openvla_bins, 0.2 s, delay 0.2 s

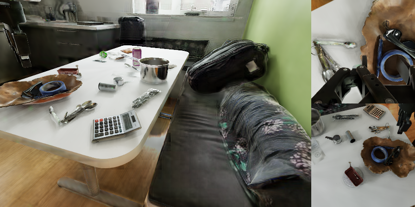R -424 -134 487, -9 87 49, -75 -38 54, 51. Camera 319, 4 -86 -50

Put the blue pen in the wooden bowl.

129 128 129 128 128 128 175
